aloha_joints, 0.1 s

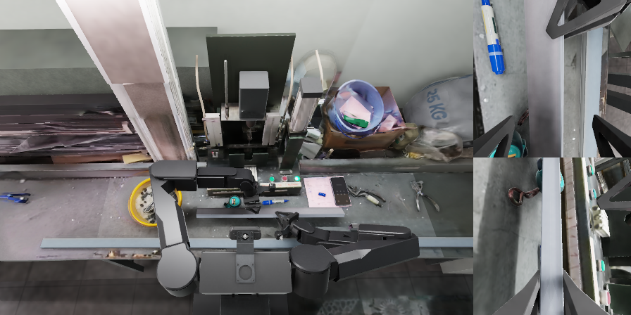R joints -49 72 108 -133 19 -16 25, 263 -161 80, 64 63 -44, 56 1 83, 19. L joints 82 -17 -94 105 100 -3 -69, 293 -62 138, -32 -29 -90, -94 0 34, 75. Camera -89 24 1266, 48 0 -88, -1 -100 0
[1.426, -0.297, -1.648, 1.832, 1.748, -0.052, -1.206, 0.75, -0.847, 1.256, 1.887, -2.318, 0.338, -0.283, 0.437, 0.19]

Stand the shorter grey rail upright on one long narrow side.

[1.483, -0.524, -1.609, 2.035, 1.704, -0.079, -1.178, 0.76, -0.982, 1.296, 1.850, -2.370, -0.001, -0.086, 0.380, 0.00]
